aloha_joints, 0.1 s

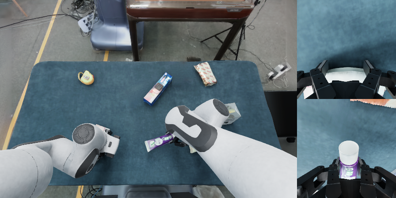R joints 19 2 -12 -153 43 141 -3, 371 -148 79, -13 41 -90, -95 -30 0, 31. L joints 13 9 -21 -162 19 170 36, 346 169 17, 0 0 -100, -95 30 0, 70. Camera 240 -35 874, 39 -2 -92, -3 -100 0
[0.219, 0.151, -0.367, -2.833, 0.325, 2.963, 0.629, 0.82, 0.330, 0.036, -0.213, -2.665, 0.745, 2.468, -0.050, 0.36]

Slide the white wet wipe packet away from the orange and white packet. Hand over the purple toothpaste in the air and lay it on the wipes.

[0.282, 0.143, -0.382, -2.828, 0.305, 2.951, 0.766, 0.82, 0.353, -0.009, -0.187, -2.647, 0.703, 2.440, 0.045, 0.00]
